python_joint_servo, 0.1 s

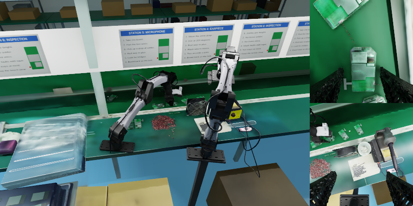R joints -14 77 99 -84 -6 -11, 277 -301 303, 47 0 -88, -2 -100 -1, 94. L joints -29 159 150 -73 14 57, 464 -45 -6, 0 -27 -96, -100 -5 1, 68. Camera -668 -41 902, 77 9 -63, 11 -99 0
right.servo_j([-0.242, 1.343, 1.720, -1.462, -0.108, -0.199])
right.gripper.move(0.094)
left.servo_j([-0.507, 2.775, 2.619, -1.272, 0.237, 0.996])
left.gripper.move(0.068)

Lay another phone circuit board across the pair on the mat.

left.servo_j([-0.511, 2.728, 2.502, -1.192, 0.230, 0.994])
left.gripper.move(0.069)
